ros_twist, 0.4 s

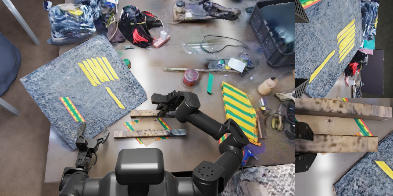R 442 -111 85, 0 36 -93, 100 -2 0, 25. L 373 242 138, 95 -12 -28, -13 -99 0, 108. Camera -18 -29 1301, 41 -1 -91, -3 -100 0

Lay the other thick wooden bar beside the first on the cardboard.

right_twist: {linear: {x: -0.065, y: 0.072, z: -0.022}, angular: {x: 0.00, y: 0.01, z: 0.03}}
right_gripper: {position: 0.000}
left_twist: {linear: {x: 0.000, y: 0.000, z: 0.000}, angular: {x: 0.00, y: 0.00, z: 0.00}}
left_gripper: {position: 0.108}
